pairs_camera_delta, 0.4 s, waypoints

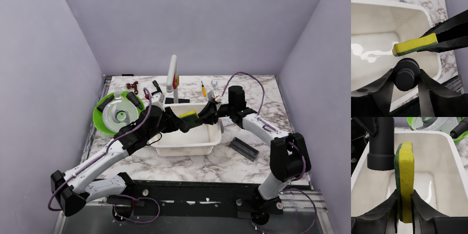R 99 7 883, -99 14 6, -8 -83 55, 13. L 6 17 823, 55 -39 74, 76 -14 -64, 36. Camera 974, -3 -53 -85

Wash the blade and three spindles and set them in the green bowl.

R: position x=+66 y=-22 z=-40 rotation rx=+3.1 ry=+7.5 rz=+6.1 grip=-13 | L: position x=-5 y=-14 z=-6 rotation rx=+3.5 ry=+3.5 rz=-5.8 grip=-36
